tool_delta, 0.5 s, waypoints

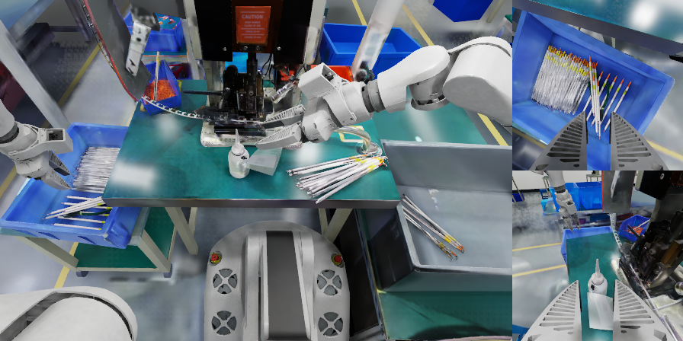R 21 486 460, -76 61 21, 26 0 97, 57. L -554 678 462, -7 98 16, 33 18 -93, 40. Camera 660, 0 81 59, 100 0 0

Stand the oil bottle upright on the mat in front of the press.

R503498498500500500501 L500500500500500500501
